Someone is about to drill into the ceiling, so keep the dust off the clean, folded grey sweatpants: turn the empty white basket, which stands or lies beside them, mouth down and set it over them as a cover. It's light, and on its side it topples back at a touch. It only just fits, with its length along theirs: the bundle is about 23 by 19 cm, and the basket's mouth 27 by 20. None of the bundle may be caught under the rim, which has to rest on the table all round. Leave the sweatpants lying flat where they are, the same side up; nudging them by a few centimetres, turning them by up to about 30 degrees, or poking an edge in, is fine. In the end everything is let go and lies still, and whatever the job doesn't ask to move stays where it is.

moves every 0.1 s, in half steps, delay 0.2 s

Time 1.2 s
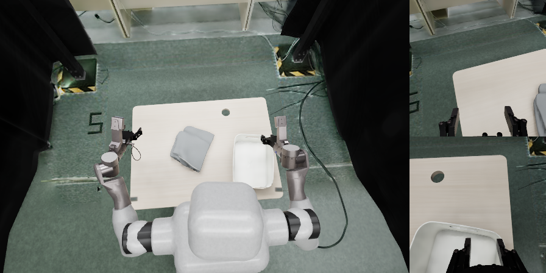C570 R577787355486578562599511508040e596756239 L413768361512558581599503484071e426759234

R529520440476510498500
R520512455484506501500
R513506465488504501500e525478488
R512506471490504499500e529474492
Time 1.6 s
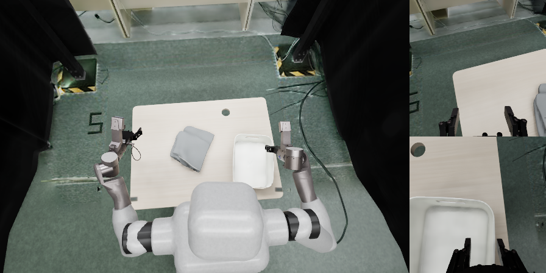C570 R583793341491589546599512497040e608748237 L413768361512558581599503484071e426759234

R512504475492504499500
R508504479494502502500
R507502485496502502500e536468499
R505504484494502502500e546458504
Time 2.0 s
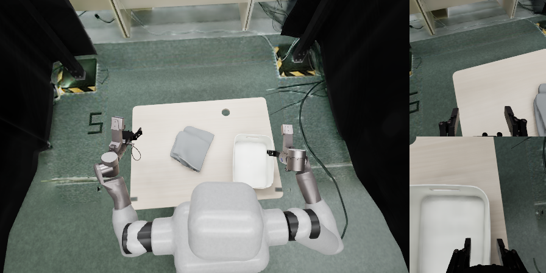C570 R585794336491591540599512494040e613744235 L413768361512558581599503484071e426759234

R507504483494500498500
R505504482494500498500
R503504486e536462505
R502500494e534464507
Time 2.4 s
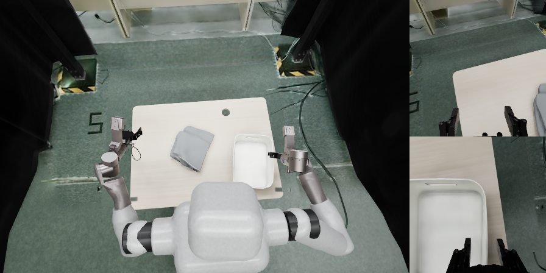C570 R586794333491593537599513492040e618739235 L413768361512558581599503484071e426759234

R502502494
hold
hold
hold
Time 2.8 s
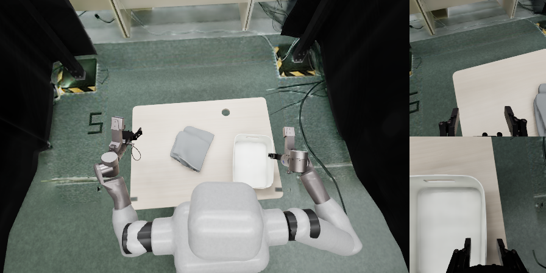C570 R586795332492593536599512492040e622735236 L413768361512558581599503484071e426759234

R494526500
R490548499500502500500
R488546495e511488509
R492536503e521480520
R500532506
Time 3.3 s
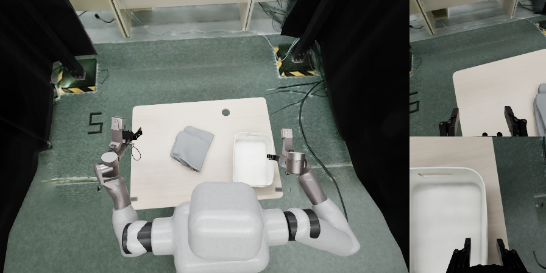C570 R585800332492593536599512491040e621736236 L413768361512558581599503484071e426759234

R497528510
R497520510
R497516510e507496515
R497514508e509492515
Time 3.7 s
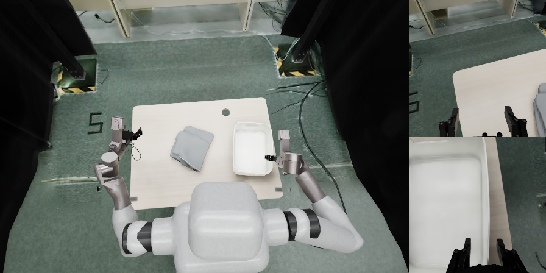C570 R584806333492593536599512491040e623734239 L413768361512558581599503484071e426759234

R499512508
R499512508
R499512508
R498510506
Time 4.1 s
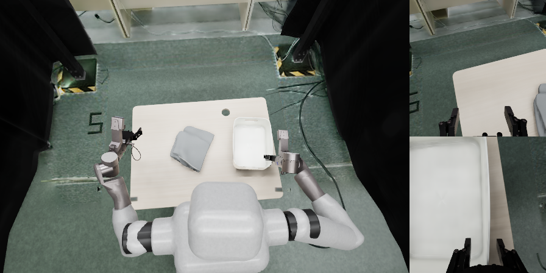C570 R584809334492593536599512491040e624734241 L413768361512558581599503484071e426759234

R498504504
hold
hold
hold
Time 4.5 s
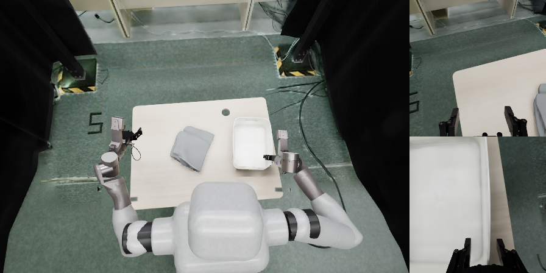C570 R584811335492593536599512491040e623734241 L413768361512558581599503484071e426759234

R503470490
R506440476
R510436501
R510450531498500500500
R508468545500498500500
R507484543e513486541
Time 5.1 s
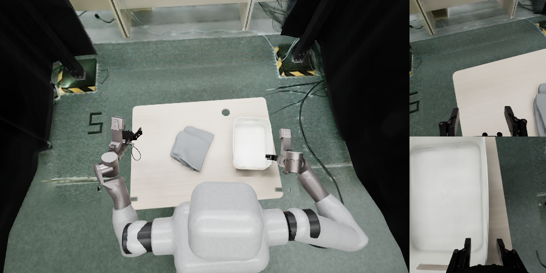C570 R584802333491593535599513490040e625731241 L413768361512558581599503484071e426759234

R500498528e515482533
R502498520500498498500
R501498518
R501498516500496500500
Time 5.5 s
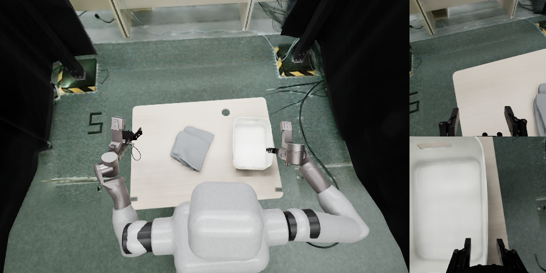C570 R585799340491593535599513491040e627730248 L413768361512558581599503484071e426759234

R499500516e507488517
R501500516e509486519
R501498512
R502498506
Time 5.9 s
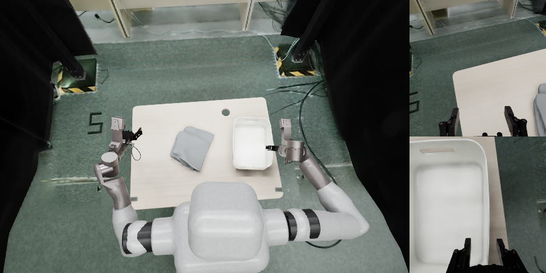C570 R585799343490593535599513493040e627730251 L413768361512558581599503484071e426759234

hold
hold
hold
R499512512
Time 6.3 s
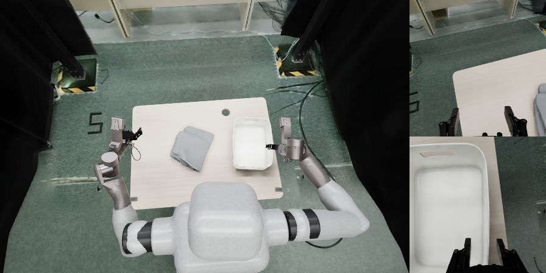C570 R585798345490593535599513493040e628729253 L413768361512558581599503484071e426759234

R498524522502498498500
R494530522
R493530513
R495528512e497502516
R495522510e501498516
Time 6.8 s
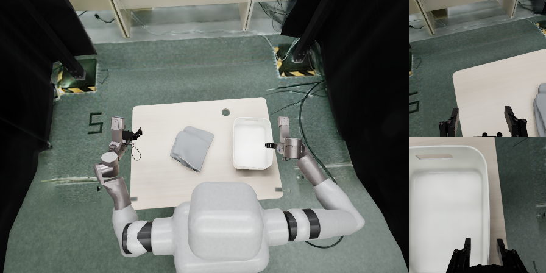C570 R585803348491593536599512494040e626732254 L413768361512558581599503484071e426759234

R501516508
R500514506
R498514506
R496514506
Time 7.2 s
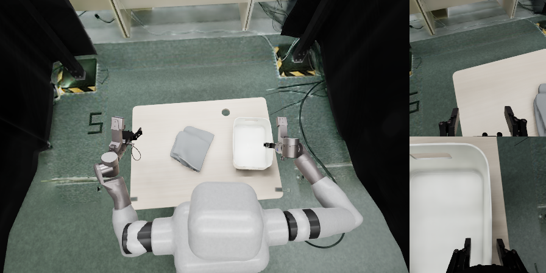C570 R584807349491593536599512494040e625733256 L413768361512558581599503484071e426759234

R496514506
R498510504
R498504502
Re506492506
